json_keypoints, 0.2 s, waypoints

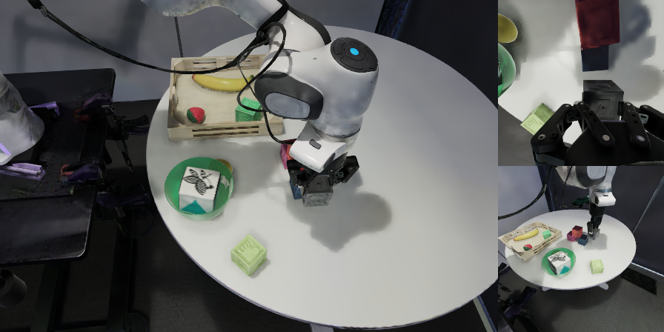R 692 -238 104, 0 1 -100, 100 -1 0, 48. Camera 503 -663 783, 6 59 -80, 100 -10 1
{"arm": {"points": [692.3, -239.3, 224.3, 657.6, -237.8, 104.5, 726.0, -238.7, 104.2]}}

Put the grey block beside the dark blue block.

{"arm": {"points": [694.9, -243.1, 197.4, 681.2, -243.8, 77.3, 709.3, -242.2, 77.4]}}
